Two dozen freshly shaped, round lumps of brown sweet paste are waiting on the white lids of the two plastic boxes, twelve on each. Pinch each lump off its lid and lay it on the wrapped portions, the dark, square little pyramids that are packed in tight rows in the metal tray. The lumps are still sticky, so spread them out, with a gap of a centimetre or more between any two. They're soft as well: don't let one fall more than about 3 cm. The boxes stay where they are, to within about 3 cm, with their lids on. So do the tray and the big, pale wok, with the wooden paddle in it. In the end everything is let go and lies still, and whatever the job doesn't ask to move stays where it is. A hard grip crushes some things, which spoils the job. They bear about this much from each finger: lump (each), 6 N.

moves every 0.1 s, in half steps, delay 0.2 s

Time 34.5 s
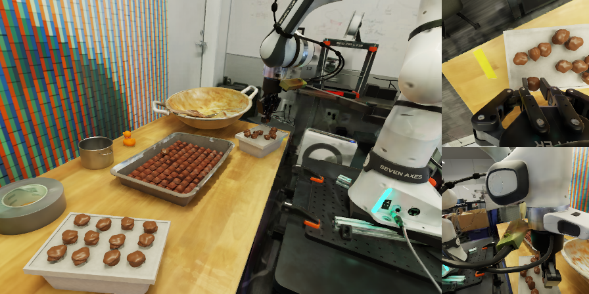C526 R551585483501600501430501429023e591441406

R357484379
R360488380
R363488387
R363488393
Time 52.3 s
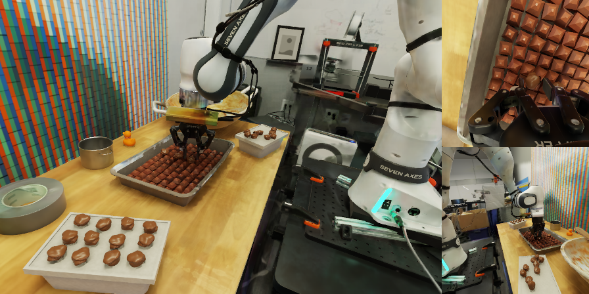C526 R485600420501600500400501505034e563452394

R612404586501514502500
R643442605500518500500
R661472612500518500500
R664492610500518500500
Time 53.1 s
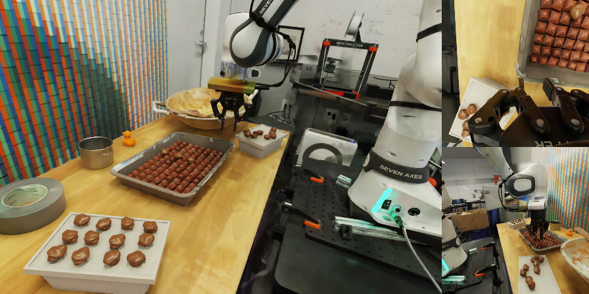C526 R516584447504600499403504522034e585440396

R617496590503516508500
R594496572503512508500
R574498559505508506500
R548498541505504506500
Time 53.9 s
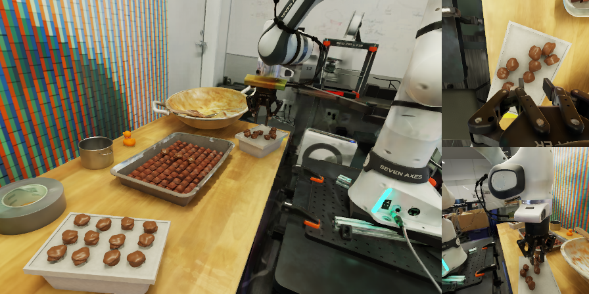C526 R545583468503600498407503536034e593438400

R502498506504496505500
R502498506505496504500
R502498506505498504500
R504498505504498505500
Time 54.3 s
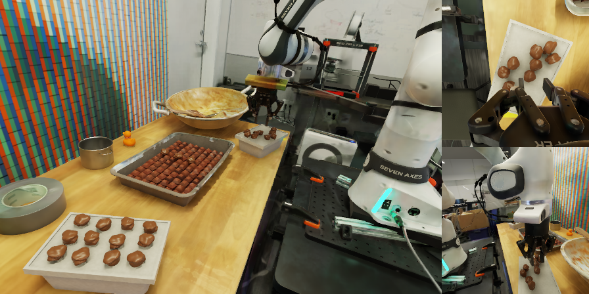C526 R545584469502600498407503536034e594438400

R504500502
hold
hold
hold
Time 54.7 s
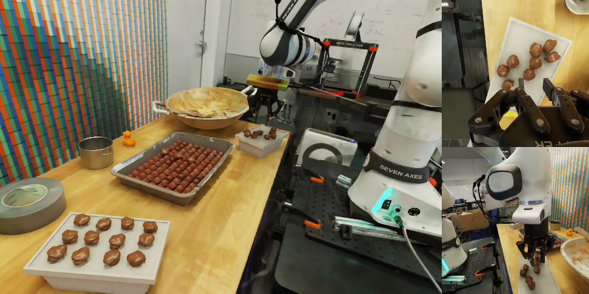C526 R546584469501600499406501535034e594438400

hold
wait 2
R498512504
R496522508
R496538508
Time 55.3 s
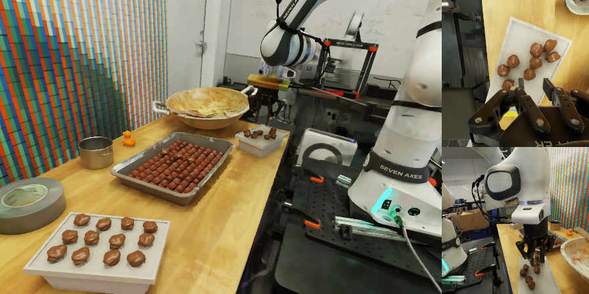C526 R546583469500600500406500535034e594438400

R498552507
R498558507
R496558505
R496546505
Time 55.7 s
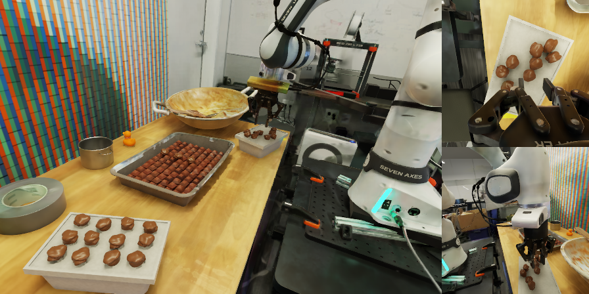C526 R546586469499600500406499535034e593439401

R495536506
R496524505
R497516502
R497514502500500497489
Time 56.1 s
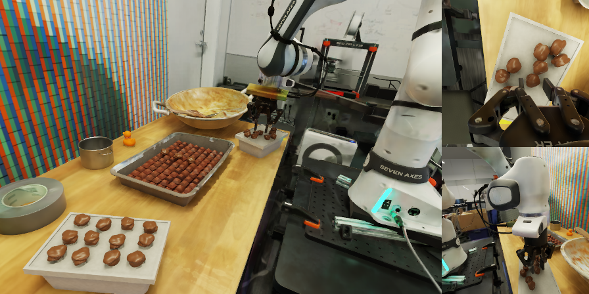C526 R546591469500600500406500535034e589441403

R497512502500500497489
R497512502500500497491
R497512502
R497512502
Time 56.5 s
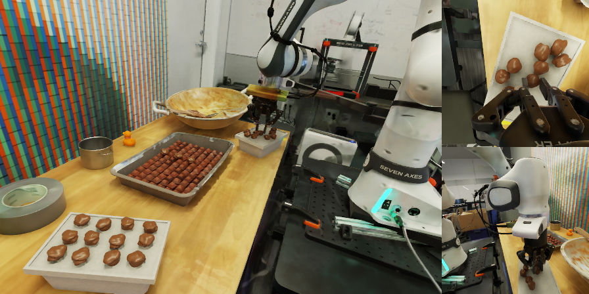C526 R546592469500600500406500535023e589441404

R497512502
R497512502
R497510502
R497508502
R498504504
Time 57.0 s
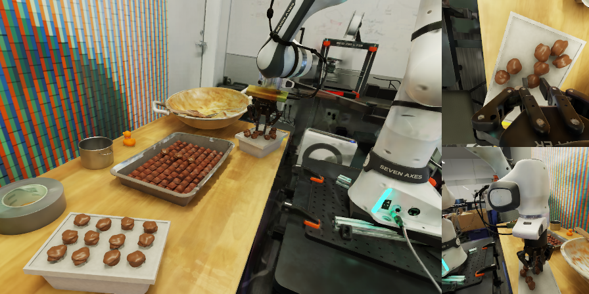C526 R546592469500600500406500535023e588441404

R502496503
R506488501
R508474501
R508464501
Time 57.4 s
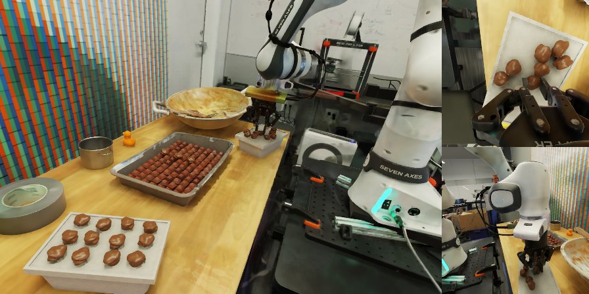C526 R546593469501600500406501535023e587442404

R505458504
R502454503
R504460499
R505466496
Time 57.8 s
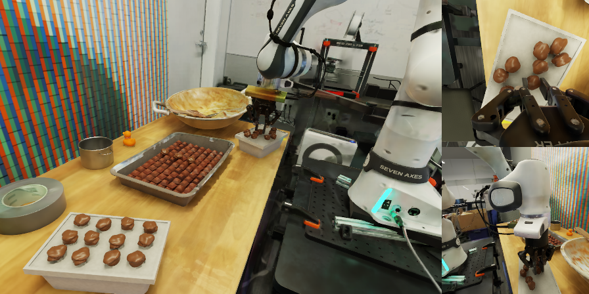C526 R546592470501600501406500535023e588441404

R508474494
R510478493
R510478493
R510478493
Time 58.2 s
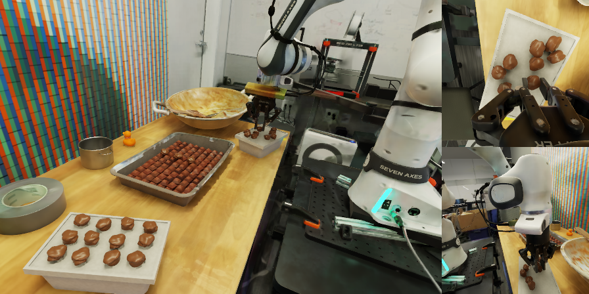C526 R545590471501600502406500535023e589441403

R508480494
R504484495
R501492494
R500498493
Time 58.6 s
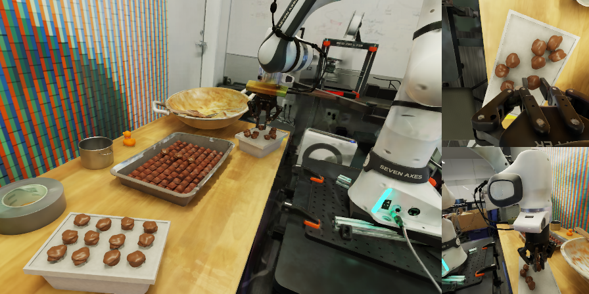C526 R546588471501600500407501536023e591440402

R500504493
R501506494
R502506496
R502504499
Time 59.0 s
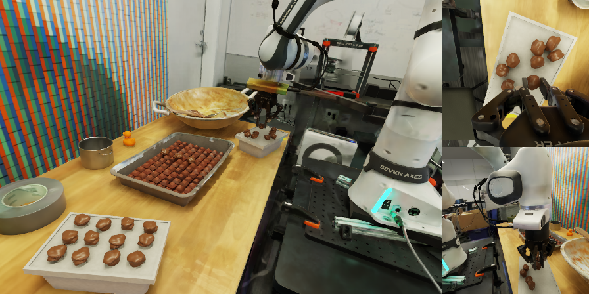C526 R546587470501600500406501535023e592439402

hold
hold
hold
hold
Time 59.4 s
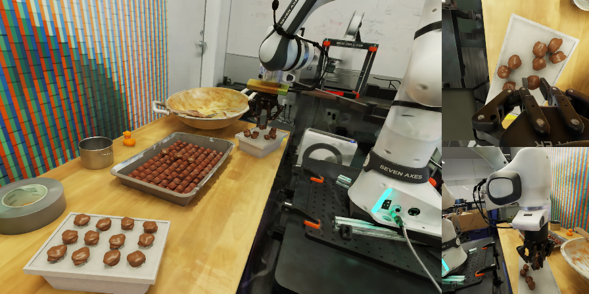C526 R547587470501600499406501535023e592439401

hold
hold
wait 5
R494490489
R489476478
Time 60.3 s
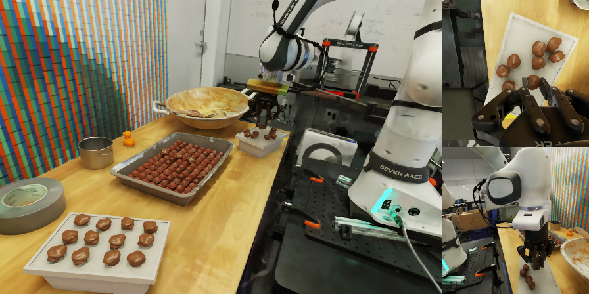C526 R546587470501600500406501535023e592439401

R456474448
R427474419
R401480387
R388486367
R385490359
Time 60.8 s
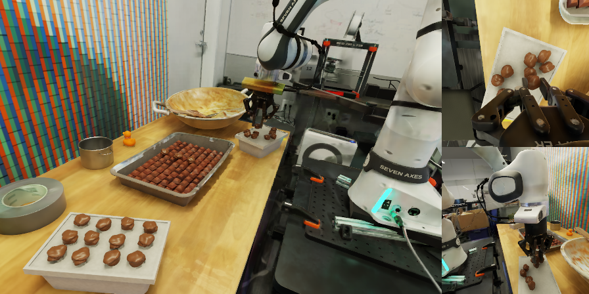C526 R539585464500600501406500535023e592439399

R386492361
R390492365
R389492371
R386504378
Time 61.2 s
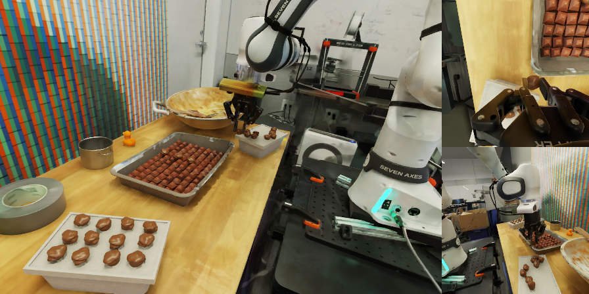C526 R521585443499600501406499534023e589438394

R385522383
R402558409498502494500
R415588433498502494500
R440602467498502494500
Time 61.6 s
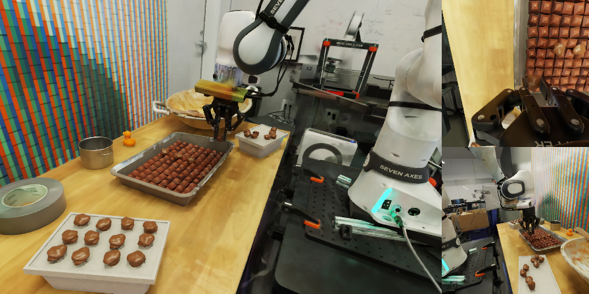C526 R505584422498600501406497534023e584440390

R458604491
R477584502
R487560502
R488534501
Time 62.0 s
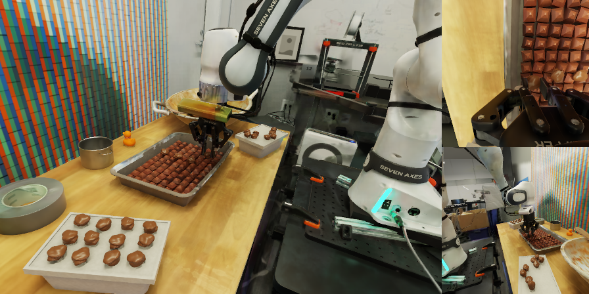C526 R498596415500600501406500534023e572445390

R488516501
R486506501
R486504501
R488504501
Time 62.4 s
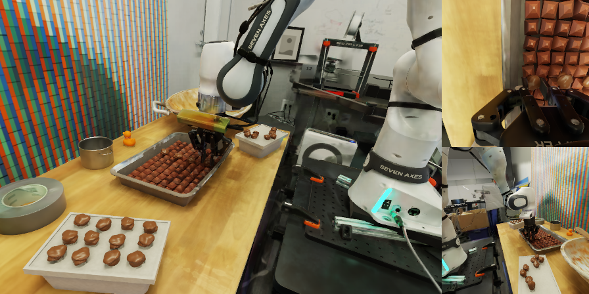C526 R498602416500600501406500534023e568448392

R494506499
R499506498
hold
hold
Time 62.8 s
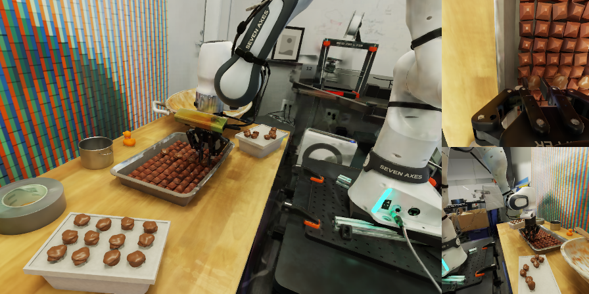C526 R496602416500600501406500535023e567449392

hold
R503496498
R503496498
R503496498
R502496499
R502496499
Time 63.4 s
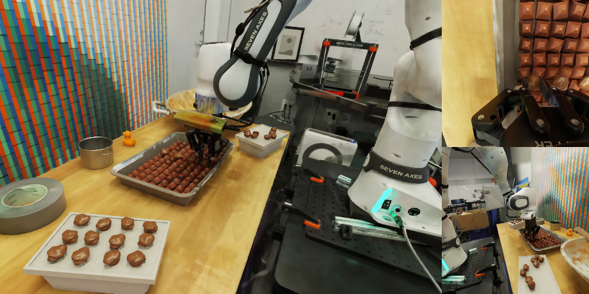C526 R496603416500600500406500535023e566449393

R502496499
hold
hold
hold
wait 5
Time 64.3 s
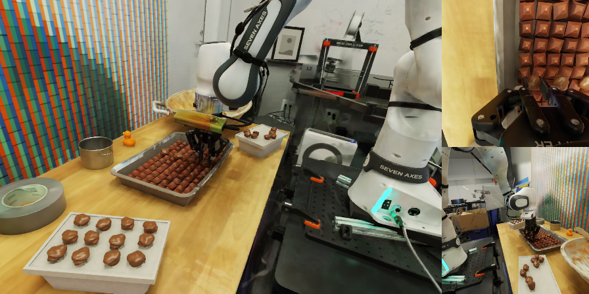C526 R496603416501600500406500535023e566449392

hold
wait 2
R503500500500500500513
R503500500500500500513
R503500500500498500511
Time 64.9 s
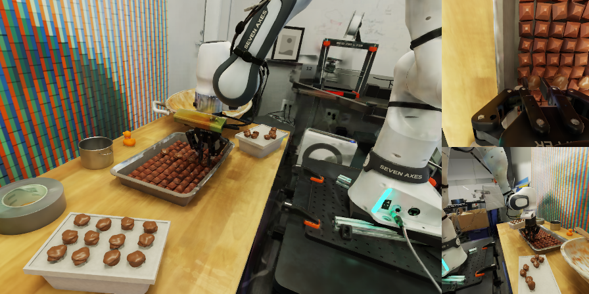C526 R496602416500600500406500535024e567449392

hold
hold
hold
hold
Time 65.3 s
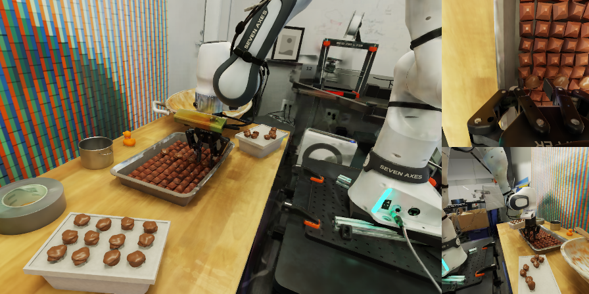C526 R496602416501600500406501535036e567449392

hold
hold
hold
hold
R504490499
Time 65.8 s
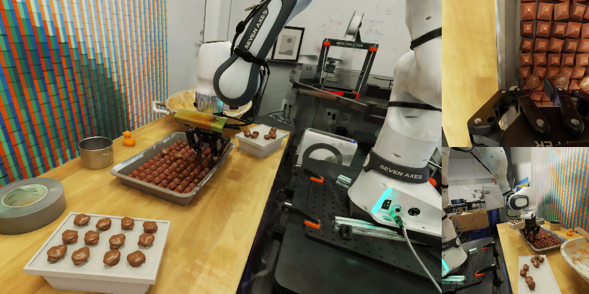C526 R496602416501600500406501535036e567449392

R508478497
R510450500500490500500
R512424503500478500500
R532404523500452500500
R553394541500432500500
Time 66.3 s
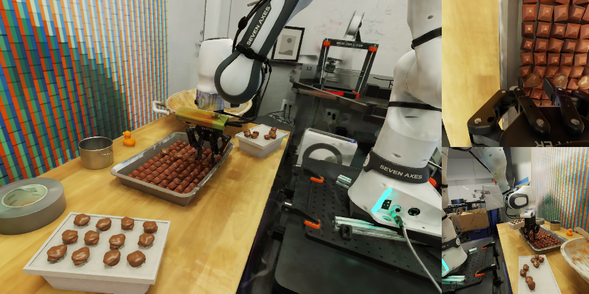C526 R497599415500600500405500532036e570447392

R581416565502416499500
R598440581503408500500
R612470586503402500500
R617488587502400499500
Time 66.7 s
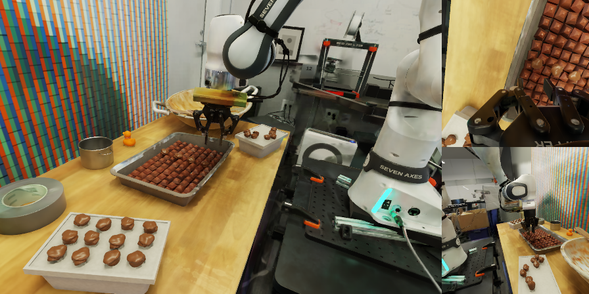C526 R503586422500600499400500499036e581441391

R616496588502398499500
R611498589503398500500
R607498590502398503500
R604496589504398505500
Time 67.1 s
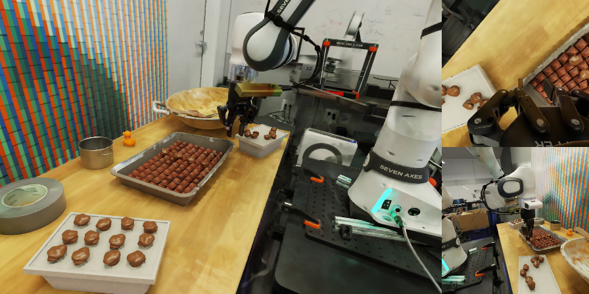C526 R521584435502600499413501450036e591437391

R596496585504398505500
R588496581504400505500
R574496572504402505500
R562496566505404506500
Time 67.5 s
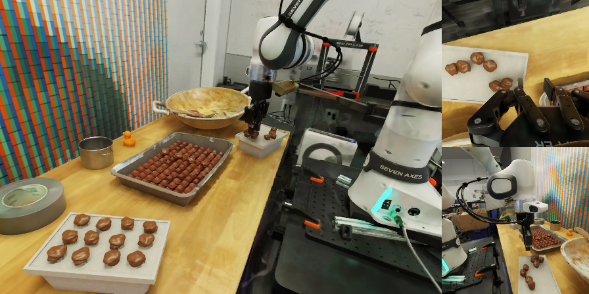C526 R537584447502600498450499413036e597436393

R546498555505422506500
R535498546506438505500
R522498536505462504500
R513498530505480504500
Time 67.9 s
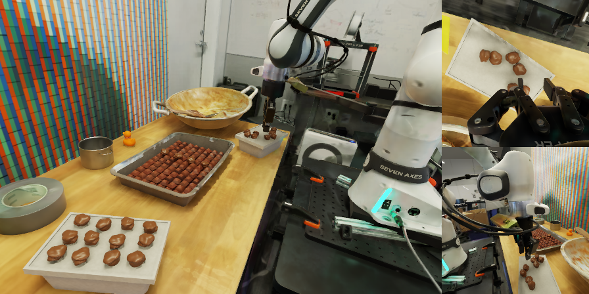C526 R548583455502600498494498400036e600436394

R505498524505492504500
R500498520505496504500
R498498517505498504500
R496498518505500504500
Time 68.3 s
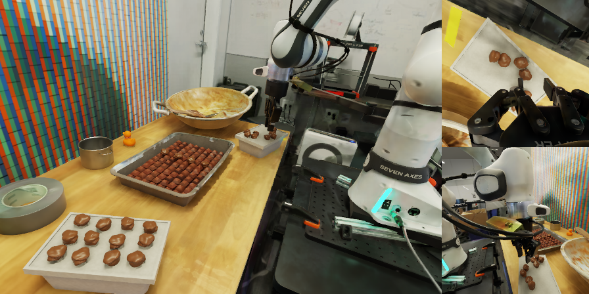C526 R551583457502600498506498400036e601436394

R496498518505500504500
R496498518505502504500
R496498515
R498500511
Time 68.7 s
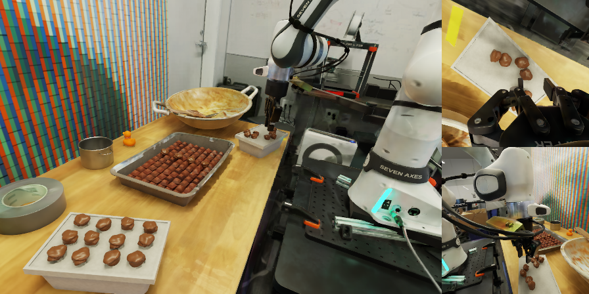C526 R551583458501600498507498400036e601436394

R499500506
hold
hold
hold
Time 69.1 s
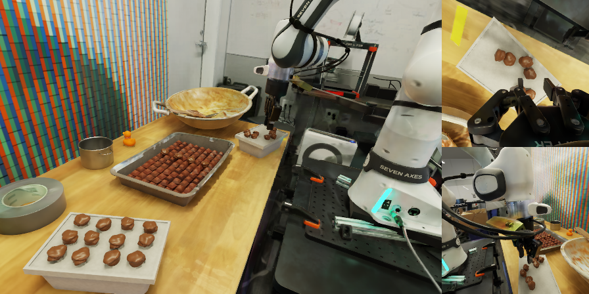C526 R551583460500600500506500400036e601436394

R498514501
R495524504
R495540504
R495552504
R496554501
R494550499
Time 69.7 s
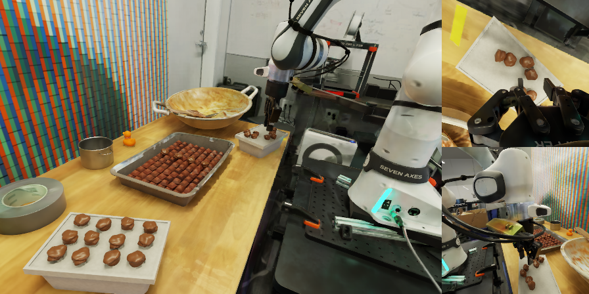C526 R551585460499600500505501400036e600436395

R492540499
R490530500
R492518499
R492512496
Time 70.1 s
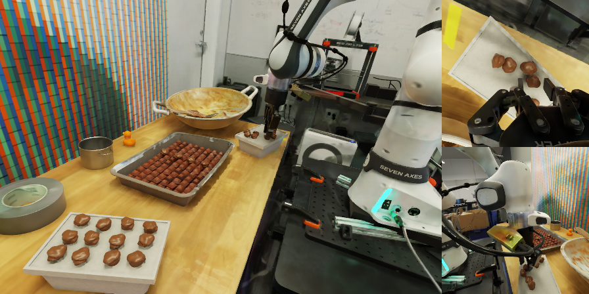C526 R551591460500600500505500400036e595438399

R492508496500498500487
R490506497500498500487
R492506496500498500489
R492506496
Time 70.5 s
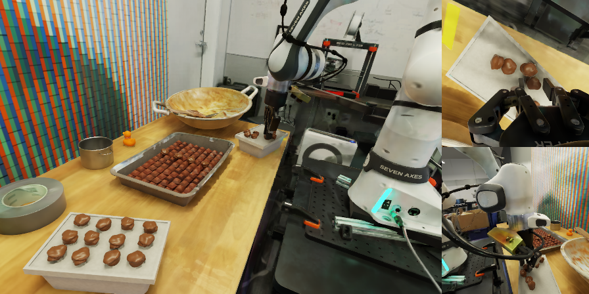C526 R552592460500600500505501400030e594438400

R492506496
R492506496
R495506496
R496506498
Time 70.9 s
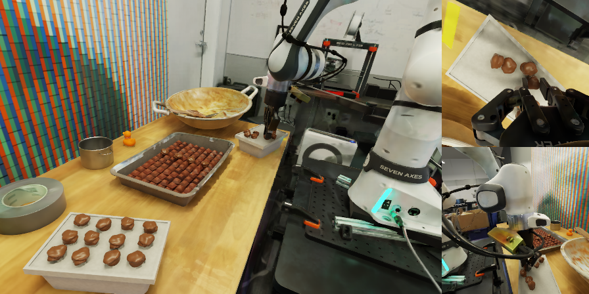C526 R551592460499600501506501400023e594438400

R497504500
hold
hold
R499494498
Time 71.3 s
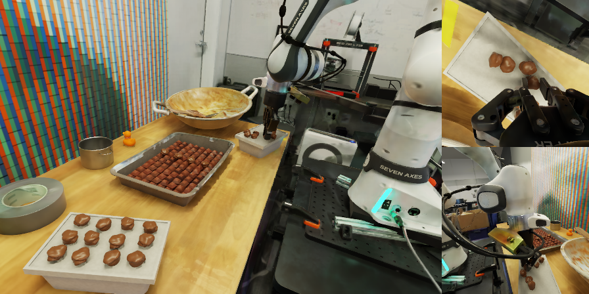C526 R551593459499600501506501400023e593438400

R498488494
R498478494
R498466494
R498460497
R497454500
R500460500
R503466500
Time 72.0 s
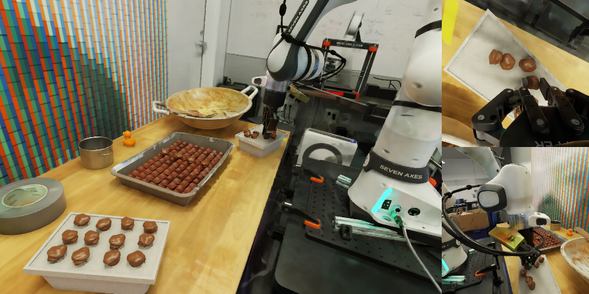C526 R550591459499600501507501400023e594438399

R506474498
R508478497
R508480497
R509480498
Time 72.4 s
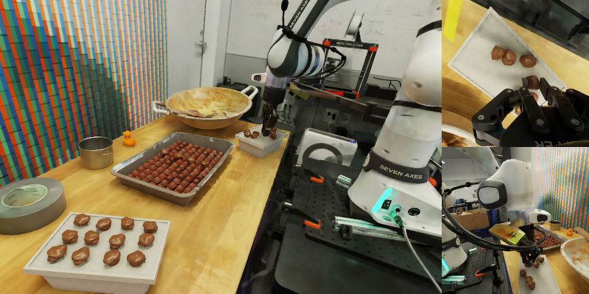C526 R549589459498600501507501400023e596437398

R507480500
R506484501
R506492501
hold
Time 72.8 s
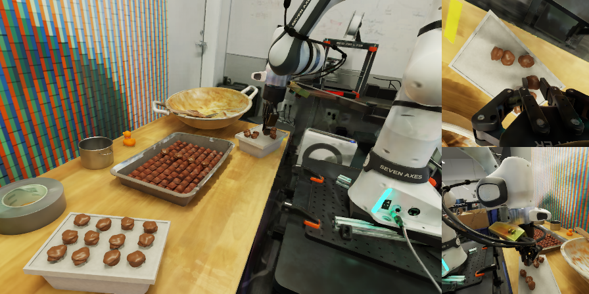C526 R549587459500600500507500400023e597437397

R502504499
R500506497
R500506497
R500506497
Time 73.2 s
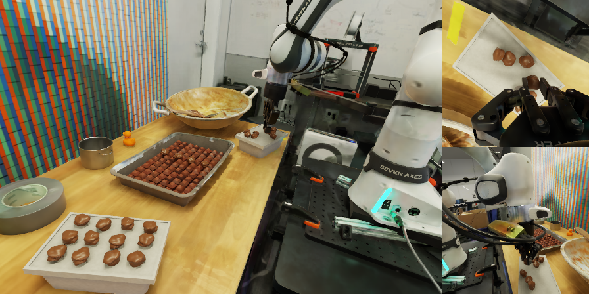C526 R550586459500600500506500400023e598437396

R500506497
R502504499
R500504500
hold
R500502503
R500502503
R500502503
R498502504
R498502504
R498502504
R498500504
R498500504
R498500504
hold
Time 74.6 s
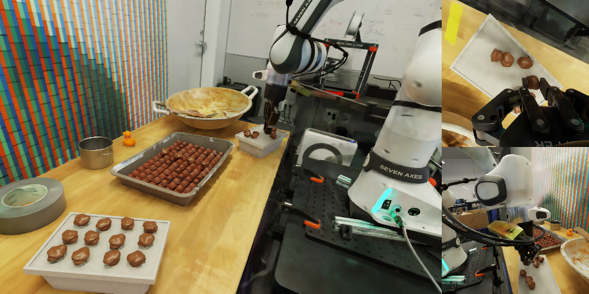C526 R550587459500600500506500400023e598437396

R488490497
R478478491
R434478485
R395478476
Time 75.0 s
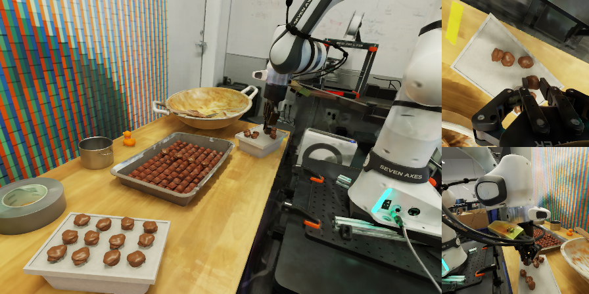C526 R550587459500600501506501400023e598437396

R356482465
R336492458
R326500458494500495500
R324506459494502495500
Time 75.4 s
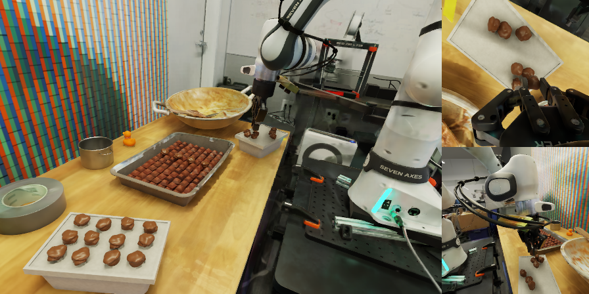C526 R535583456498600503506503400023e594437395

R324510464494502495500
R324510464495502494500
R325510466495502494500
R322508466495502494500
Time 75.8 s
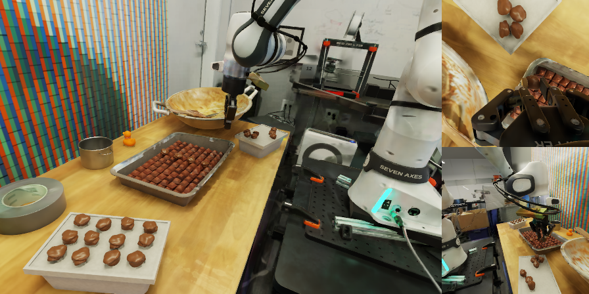C526 R509583449497600502507503400023e583441397

R326522468495500494500
R330534470495500494500
R357564479495500494500
R382588489497502492500
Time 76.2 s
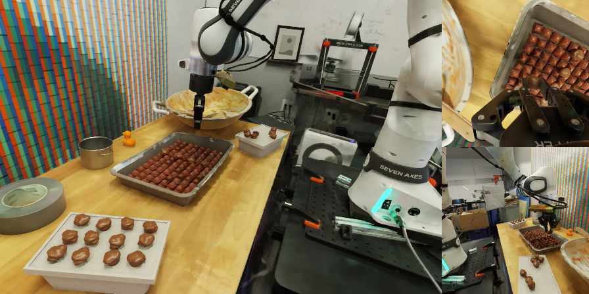C526 R483584443497600502507502400023e570449399

R424596499497502492500
R455594503497502492500
R480568503
R493544500
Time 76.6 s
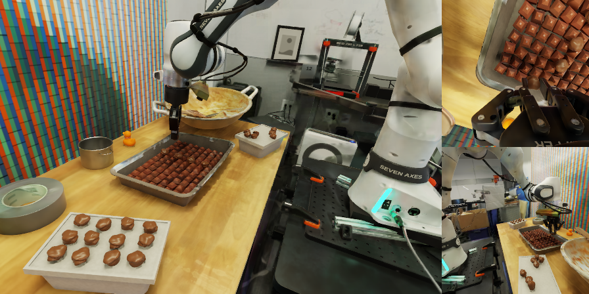C526 R467595440499600501506501400023e557460401

R494518499
R494502499
R494496499
R494496499
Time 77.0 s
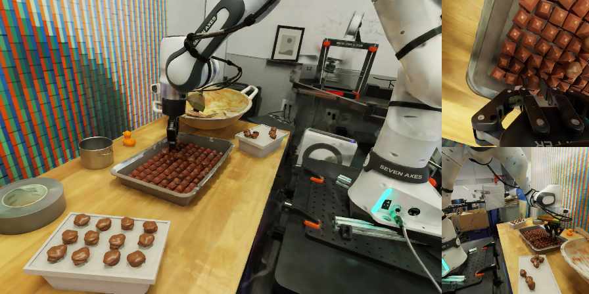C526 R467603440501600501506501400023e552466403

R494496499
R496498498
hold
hold
